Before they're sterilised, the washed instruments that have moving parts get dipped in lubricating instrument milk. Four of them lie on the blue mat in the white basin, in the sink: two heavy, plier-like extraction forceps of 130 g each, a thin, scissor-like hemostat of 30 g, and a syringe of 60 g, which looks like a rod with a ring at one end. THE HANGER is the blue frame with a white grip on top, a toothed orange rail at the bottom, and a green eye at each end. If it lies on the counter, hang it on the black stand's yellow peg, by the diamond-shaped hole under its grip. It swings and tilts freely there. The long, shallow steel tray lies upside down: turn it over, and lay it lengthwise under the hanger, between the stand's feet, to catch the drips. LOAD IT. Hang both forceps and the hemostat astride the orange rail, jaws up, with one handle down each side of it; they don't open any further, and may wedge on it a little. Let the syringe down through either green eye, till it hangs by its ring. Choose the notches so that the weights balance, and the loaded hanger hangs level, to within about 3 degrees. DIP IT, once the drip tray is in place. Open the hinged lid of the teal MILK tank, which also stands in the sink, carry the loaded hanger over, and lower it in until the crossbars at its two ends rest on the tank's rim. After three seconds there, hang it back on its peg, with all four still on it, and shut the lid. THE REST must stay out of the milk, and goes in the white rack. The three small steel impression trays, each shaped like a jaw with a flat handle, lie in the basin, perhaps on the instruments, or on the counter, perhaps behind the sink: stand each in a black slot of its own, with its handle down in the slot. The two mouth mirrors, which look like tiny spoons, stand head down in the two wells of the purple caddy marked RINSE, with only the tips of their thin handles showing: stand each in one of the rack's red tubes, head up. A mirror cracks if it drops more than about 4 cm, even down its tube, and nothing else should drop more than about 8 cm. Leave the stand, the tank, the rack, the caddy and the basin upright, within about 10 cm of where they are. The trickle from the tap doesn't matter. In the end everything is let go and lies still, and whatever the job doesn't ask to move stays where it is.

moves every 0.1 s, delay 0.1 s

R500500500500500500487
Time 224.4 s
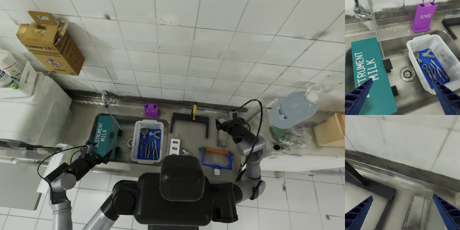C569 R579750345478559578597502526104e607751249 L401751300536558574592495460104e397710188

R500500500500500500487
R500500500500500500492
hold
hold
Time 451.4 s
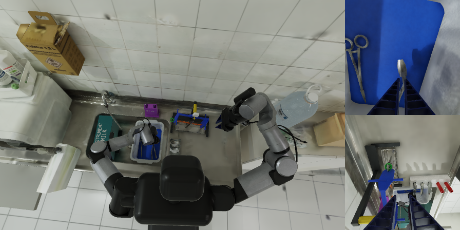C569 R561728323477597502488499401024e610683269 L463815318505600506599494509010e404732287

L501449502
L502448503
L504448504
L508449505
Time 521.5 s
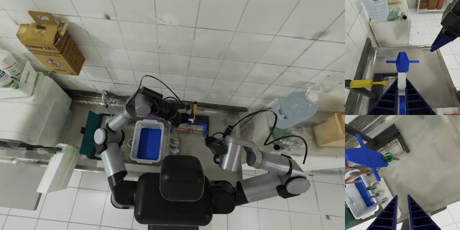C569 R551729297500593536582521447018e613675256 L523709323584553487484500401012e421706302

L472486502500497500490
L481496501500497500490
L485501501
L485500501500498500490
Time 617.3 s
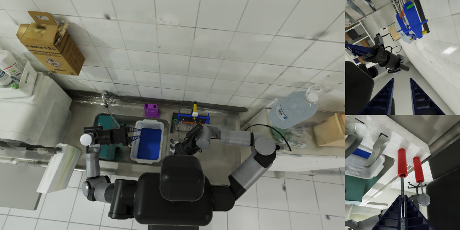C569 R500764279451582471551500414007e599690286 L457736315599500513488456589029e395755246

R500506499
R500504499
R500504499
R500505499
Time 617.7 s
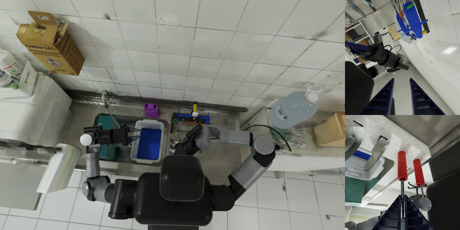C569 R500766279451582471551500414007e599690286 L457736315599500513488456589029e395755246

R500506499
R500504499
R500504499
R500505499
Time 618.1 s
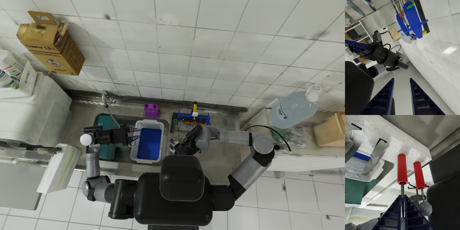C569 R500768279451582471551500414007e598691286 L457736315599500513488456589029e395755246

R500506499
R500504499
R500504499
R500505499
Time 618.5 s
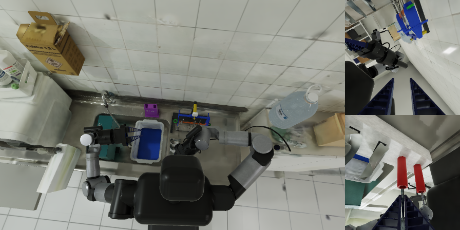C569 R500769279451582471551500414007e598692287 L457736315599500513488456589029e395755246

R500506499
R500504499
hold
hold
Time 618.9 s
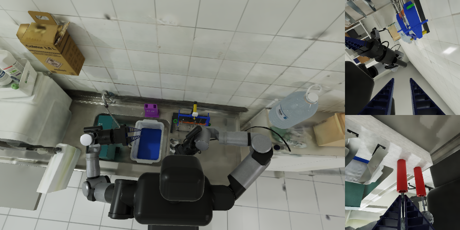C569 R500771279451582471551500414007e598693287 L457736315599500513488456589029e395755246

hold
hold
R499500500500500501532
R499500500500500501532
R500500500500500500523
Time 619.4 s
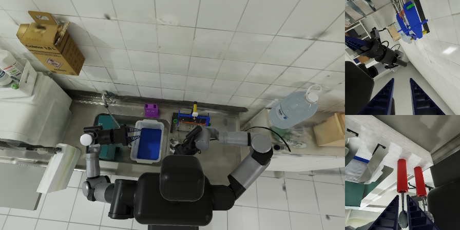C569 R500771278450582471551500414034e598693287 L457736315599500513488456589029e395755246

R500499500501500500505
hold
hold
hold
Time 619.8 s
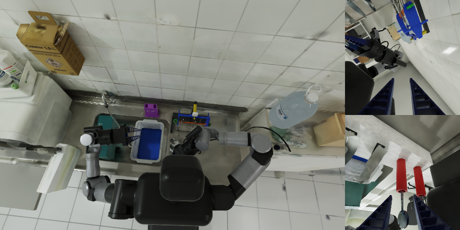C569 R500771278450582471551500414038e599693286 L457736315599500513488456589029e395755246

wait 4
R505496503e503498497
R518485511500501498500e512494487
R532470517e521489476
R537460517e525487469
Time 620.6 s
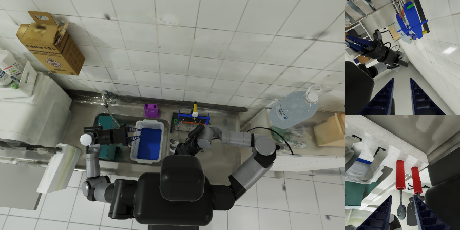C569 R507765281452583471551499414038e603690282 L457736315599500513488456589029e395755246

R534460511500500501500e521489470
R523471506e513493479
R510488503e506497491
R502498501
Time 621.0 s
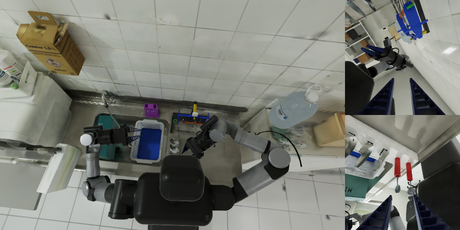C569 R517753284451582471550500414038e609687273 L457736315599500513488456589029e395755246

hold
hold
hold
hold
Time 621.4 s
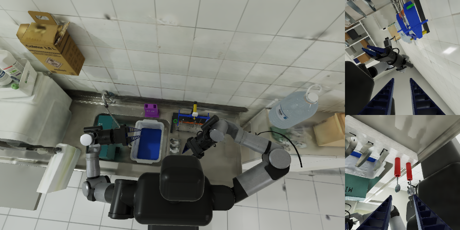C569 R517753284451582471550500414038e609687273 L457736315599500513488456589029e395755246

hold
hold
hold
hold
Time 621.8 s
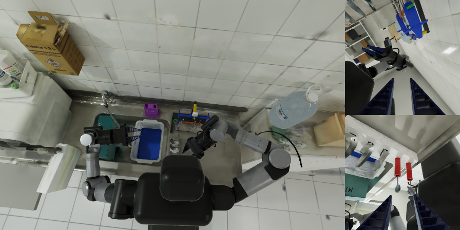C569 R517753284451582471551500414038e609687273 L457736315599500513488456589029e395755246

hold
hold
hold
hold
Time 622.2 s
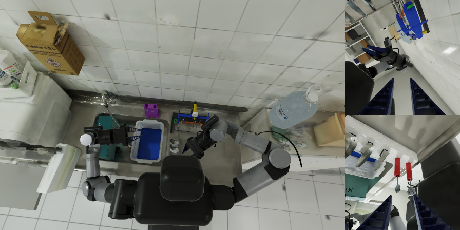C569 R517753284451582471551500414038e609687273 L457736315599500513488456589029e395755246

done
